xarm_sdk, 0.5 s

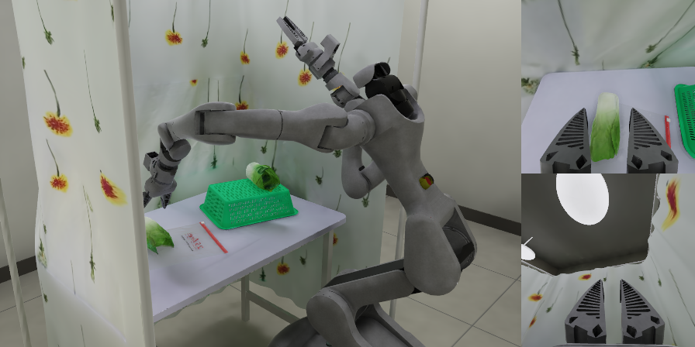R 438 -175 741, 71 11 70, 16 -99 0, 40. L 678 288 127, 53 -11 -84, -21 -98 0, 98. Camera -590 1395 857, 55 -76 -34, -81 -58 0
right.set_servo_cartesian([438.3, -175.1, 741.4, 0.0, -45.9, -171.0])
right.set_gripper_position(285)
left.set_servo_cartesian([677.6, 288.2, 126.8, -179.8, -32.7, -12.3])
left.set_gripper_position(697)

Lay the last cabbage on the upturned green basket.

right.set_servo_cartesian([438.3, -174.9, 741.4, 0.0, -45.9, -171.1])
right.set_gripper_position(284)
left.set_servo_cartesian([685.9, 286.6, 109.0, -179.9, -30.5, -12.6])
left.set_gripper_position(706)
